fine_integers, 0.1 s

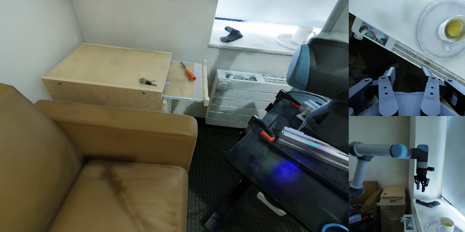R 325 -584 333, 2 5 -100, -34 -94 -6, 45. Camera 121 629 469, 47 -51 -72, -69 -72 6
32480,-58422,33255,-30397,5331,-158,4485

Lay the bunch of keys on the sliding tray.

32051,-51215,37981,-30470,5238,-94,4499
